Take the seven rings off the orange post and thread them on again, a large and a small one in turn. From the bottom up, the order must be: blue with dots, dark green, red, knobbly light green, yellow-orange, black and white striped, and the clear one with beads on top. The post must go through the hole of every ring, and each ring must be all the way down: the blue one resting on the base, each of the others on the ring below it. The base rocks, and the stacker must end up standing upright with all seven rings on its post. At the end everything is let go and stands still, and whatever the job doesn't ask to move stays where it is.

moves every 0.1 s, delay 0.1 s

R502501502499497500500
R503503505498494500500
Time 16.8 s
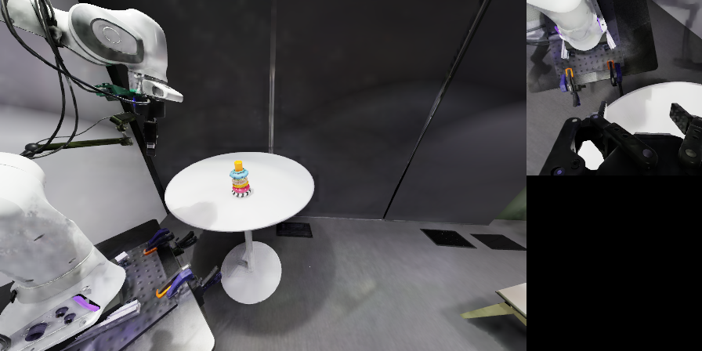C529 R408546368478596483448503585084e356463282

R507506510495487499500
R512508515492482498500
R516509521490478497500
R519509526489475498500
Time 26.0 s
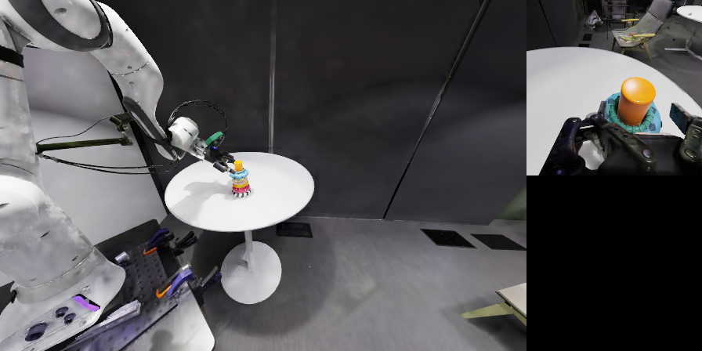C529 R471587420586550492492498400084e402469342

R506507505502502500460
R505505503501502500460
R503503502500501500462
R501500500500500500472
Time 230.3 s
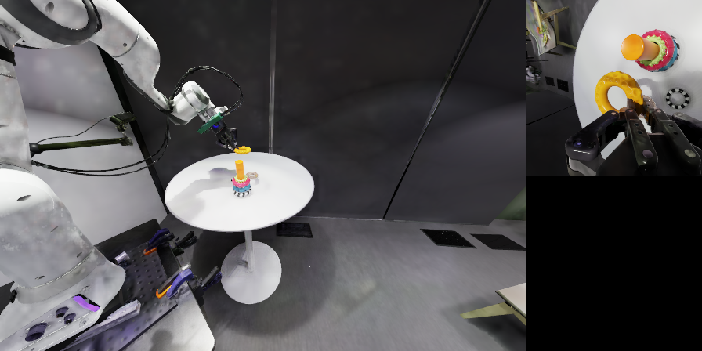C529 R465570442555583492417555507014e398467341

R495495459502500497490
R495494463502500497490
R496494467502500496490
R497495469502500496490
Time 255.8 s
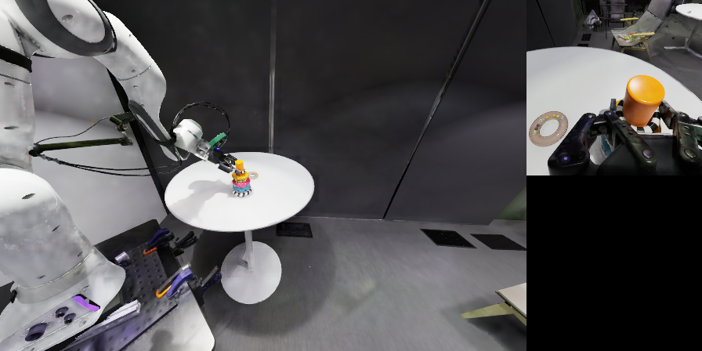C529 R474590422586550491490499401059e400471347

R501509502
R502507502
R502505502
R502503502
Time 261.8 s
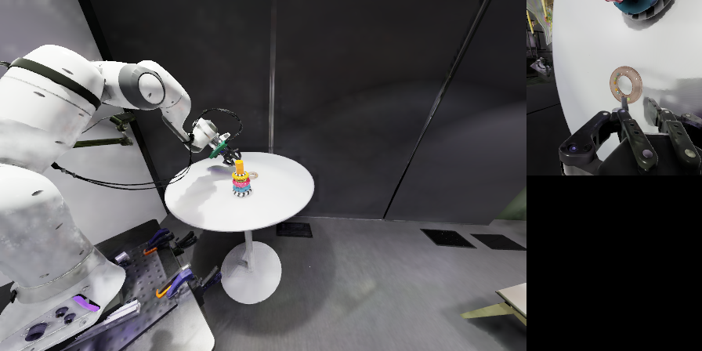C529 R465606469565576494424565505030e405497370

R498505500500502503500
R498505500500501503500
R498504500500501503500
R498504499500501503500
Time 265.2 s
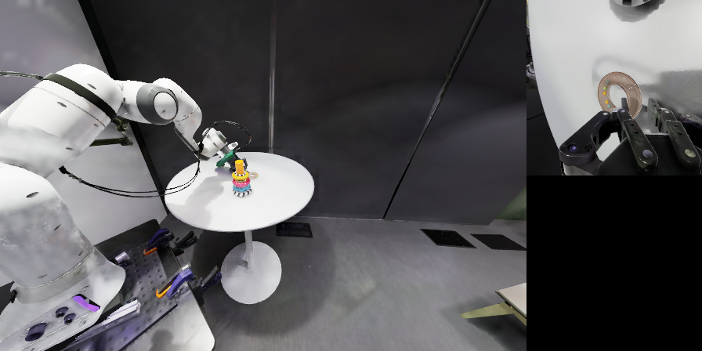C529 R473621468560579493421561508030e410507373

R505506500
R504506500
R504506500500499497470
R504506499500499498470
R504506499500499498473
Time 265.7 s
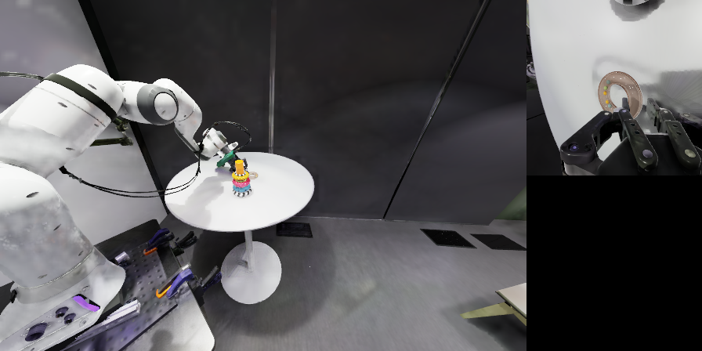C529 R473621468561579493421561508024e410508373

R502504500500499498480
R501504500500499498480
R501504500500499499480
R501504499
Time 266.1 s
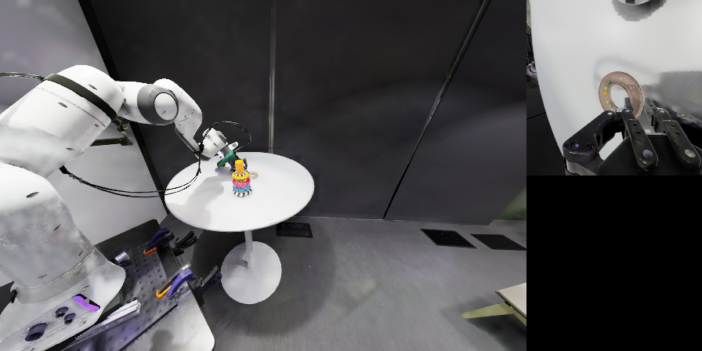C529 R474621468561579493422562508021e410507373

R501504499
R501504499
R501504499
R501504499
R501504499
R501504499
R501504499
R501504499
R501504499
R501504499
R501504499
R501495499
R501486499
R500465498
R500445497
R498424491
R495412483
R491432479
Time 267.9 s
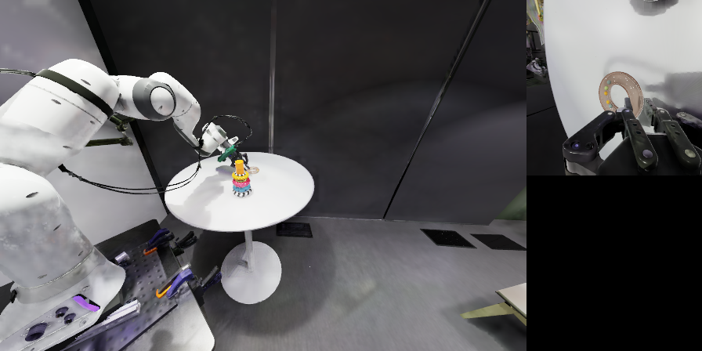C529 R475610471563578495423563507021e410503371

R488434472
R486434469498501501490
R486428465498501502490
R485420462498501502490
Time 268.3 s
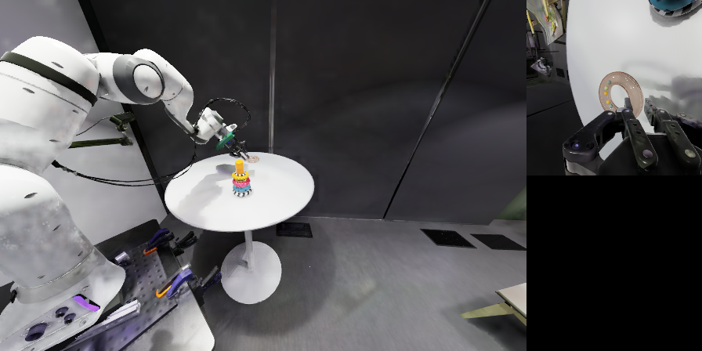C529 R475591469563577496423564508021e408492365

R486439465498501502490
R483446453498501501490
R479453442497501501490
R477466433497501502490
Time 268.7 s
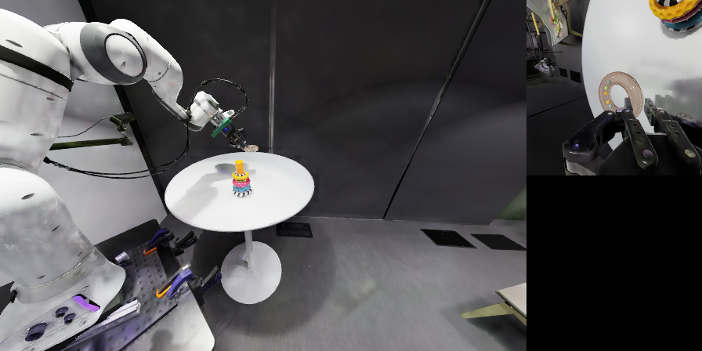C529 R474573464564577496423564508021e405481357

R476475428498501502490
R476484427
R479491442
R479496444
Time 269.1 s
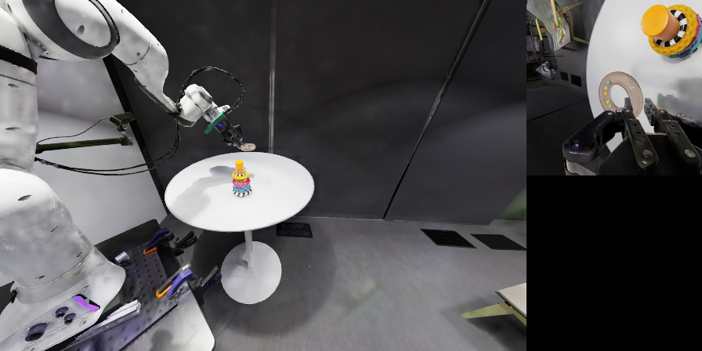C529 R471567450563577494423564506021e401471347

R480498447
R481499448
R483498451
R487495461
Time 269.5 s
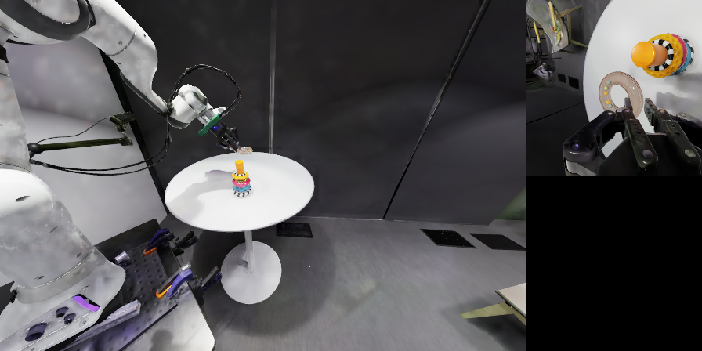C529 R468569439562578493422562505021e398466339

R489494465
R490494469
R491495471
R492495472
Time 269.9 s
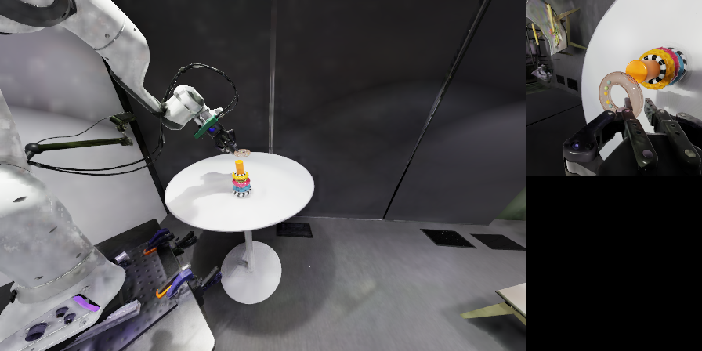C529 R465569433561579493421562505021e396464335

R493495474
R494494476
R495493477
R495493477
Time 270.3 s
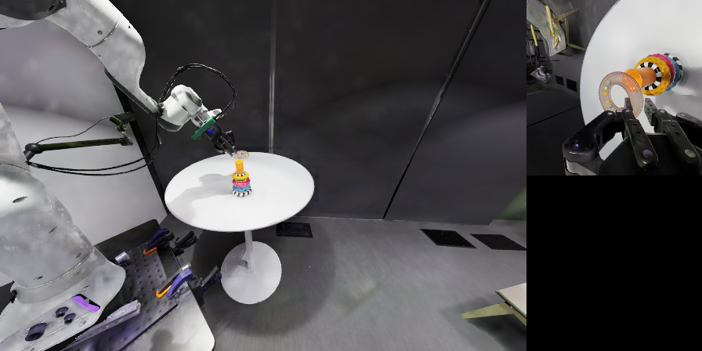C529 R464570429561579493421561506021e395462333

R496493478
R496493481
R497493483502501498490
R497493485502501498490
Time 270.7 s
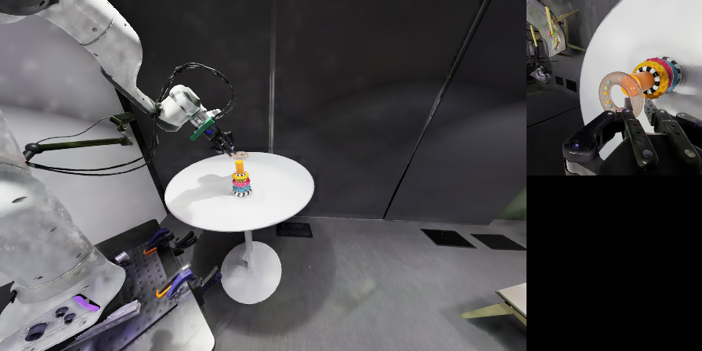C529 R464570427561579493421561506021e394462331

R498493486502501498490
R498493486502501498490
R498494487
R498495490
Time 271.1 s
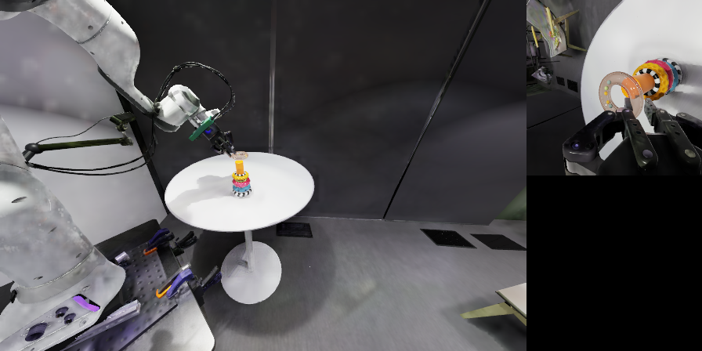C529 R463569426561579494422562507021e393461329

R498497494
R499499498
hold
R501502502
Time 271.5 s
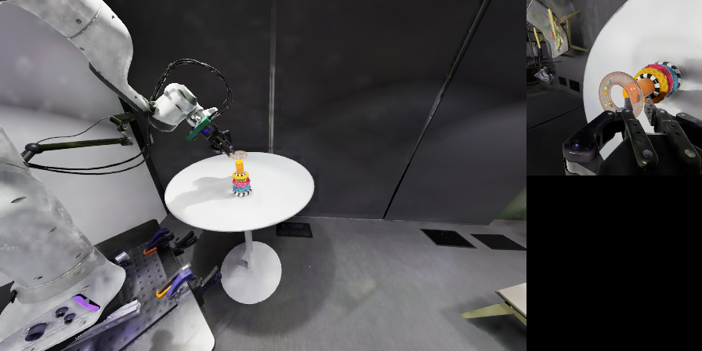C529 R463568423562578494422563508021e391460327

R501502503
R501502503
R501502503
R501502503
R501502503
R501502503
R501502503
R502501503
R502500503
R502499503
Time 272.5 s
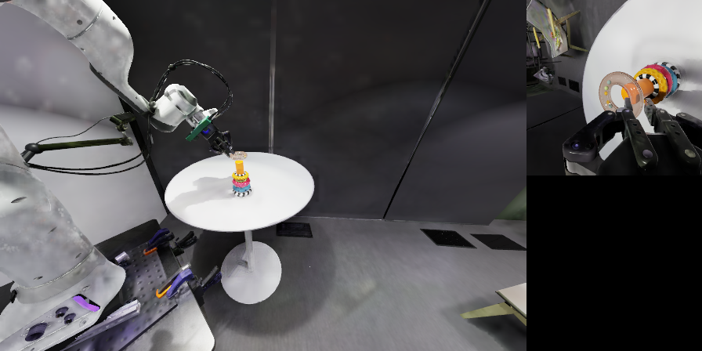C529 R463569423562578494422562507021e392460327

R501499502
hold
hold
hold
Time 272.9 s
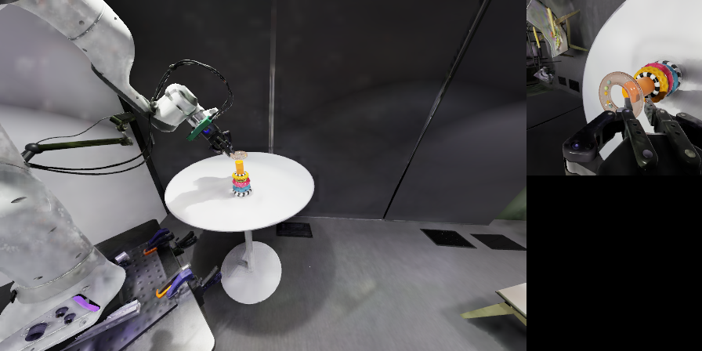C529 R463568424562578494422562507021e392460328

hold
R499505499
R497510499
R496515499
R496519500
R495521500
R495521500
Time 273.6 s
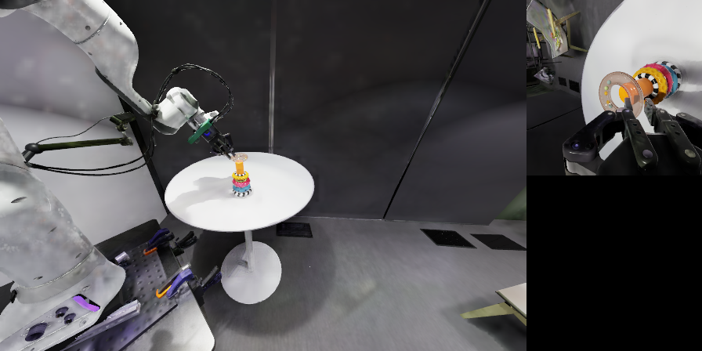C529 R463572424562578494422563507021e393461329

R495523500
R495525499
R495519499
R495518498
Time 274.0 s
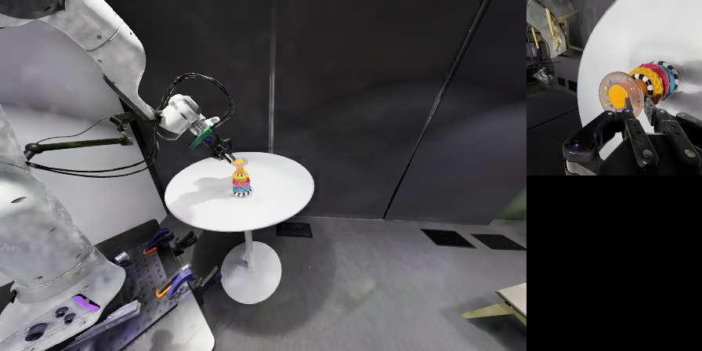C529 R463579424562578494422563507021e395462333

R496516499
R496515499
R496514498
R496513498
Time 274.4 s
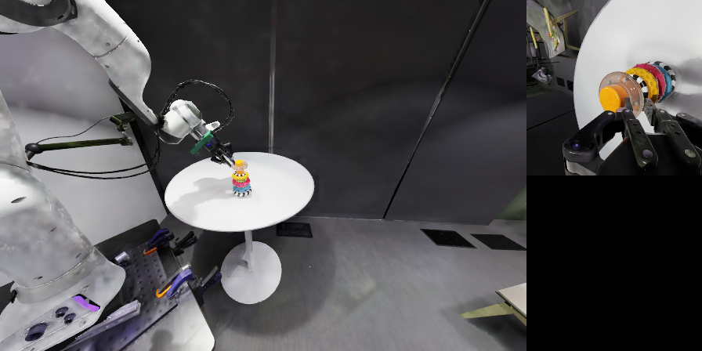C529 R462583424562578494422563507021e396464335

R496510498
R496509498
R497509499
R497508499
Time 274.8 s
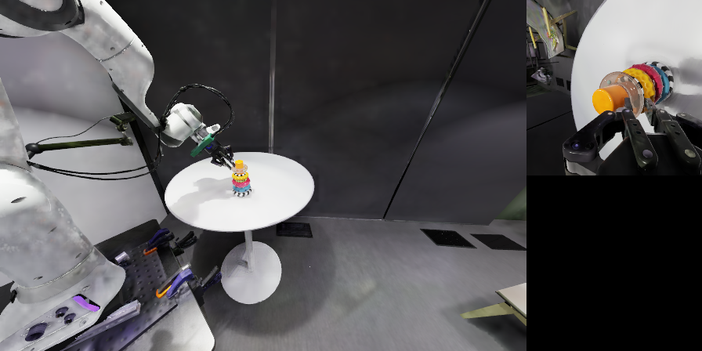C529 R462586424562578493422563507021e397465337

R497506499
R497504499
R497501499
R497500499
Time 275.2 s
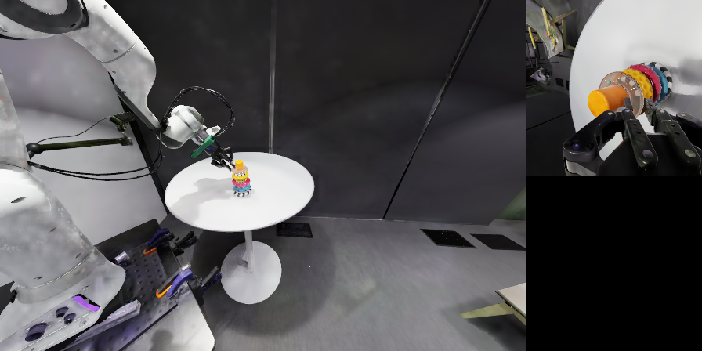C529 R462588424562578493422563507021e398465337

R497500499500500500514
R497500499500500500507
R497500499500500500507
R498500499
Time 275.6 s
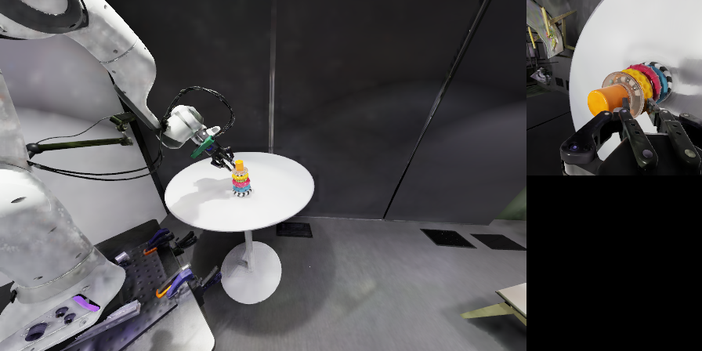C529 R462588424562578494422563507027e398465337

R498500498
R499500498
R499500498
R499500498
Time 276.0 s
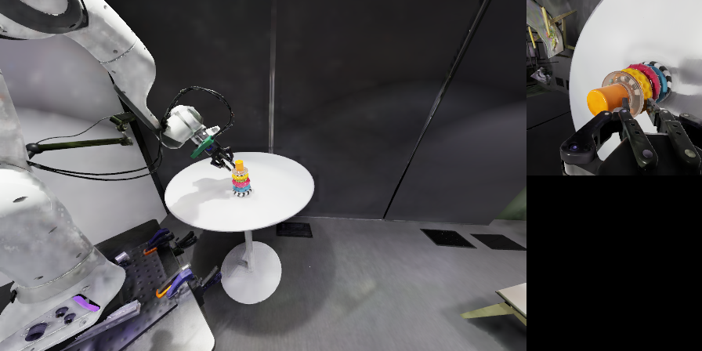C529 R462588424562578493422563507027e397465337

R499500498
R499500498
R499500498
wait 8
R494492500
R489486501
R479474501
R470465501
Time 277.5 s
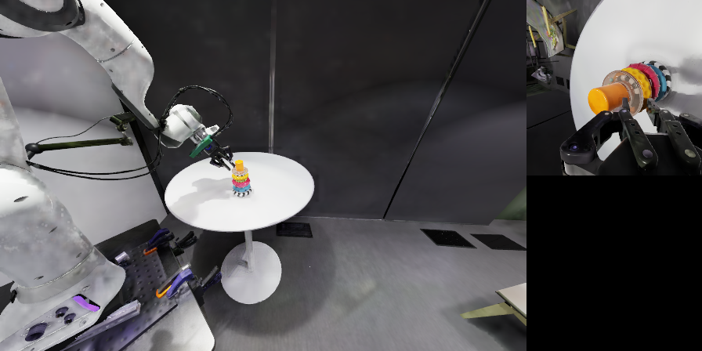C529 R460586425563578495423563508027e396464336

R469464498
R472466497
R480476494497500501500
R487485493496500501500
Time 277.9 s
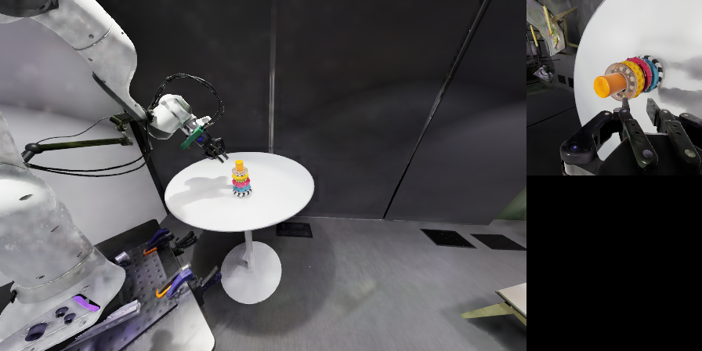C529 R452576427563578496423563509027e392461331

R493493493496500501500
R496498494496500501500
R496500495496500501500
R497501496496500501500
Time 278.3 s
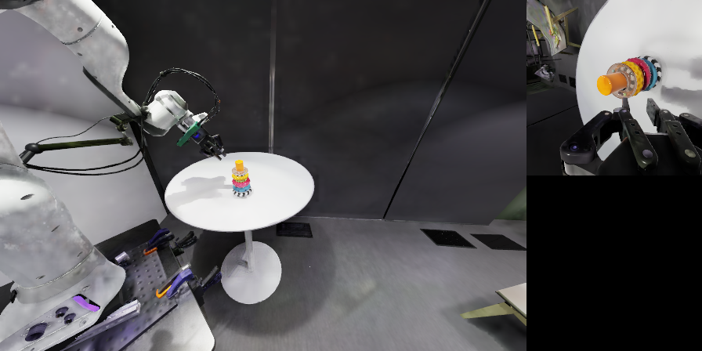C529 R450573426563577496423563509027e390460329

R497500496496500501500
R497500497496501501500
R497499498497501501500
hold
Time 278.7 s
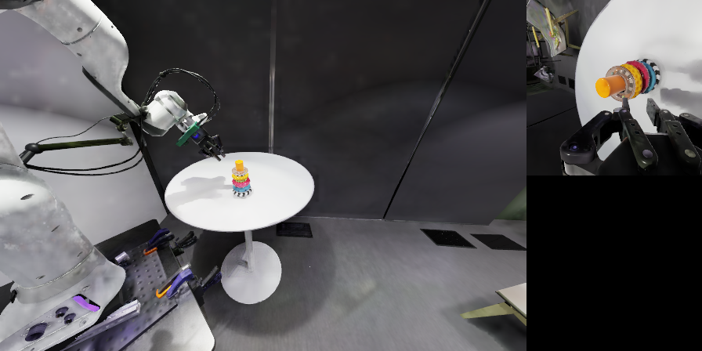C529 R450574425563578494423563508027e390460329

R501498502
R502498503
R503499503
R502500502
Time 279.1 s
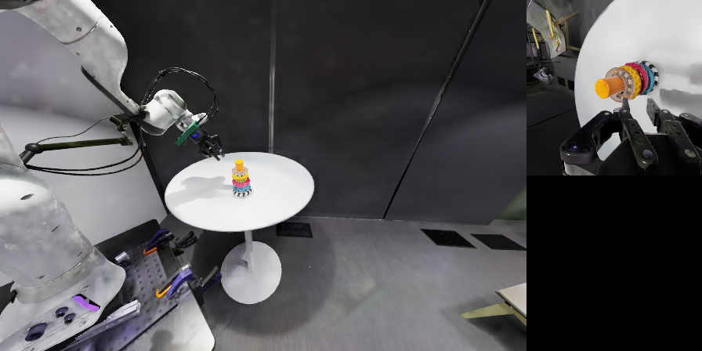C529 R449573425563578493423563507027e390460329

R502502502
R501502501
R501503501
R500503501
R500503501
R500503502
R500502502
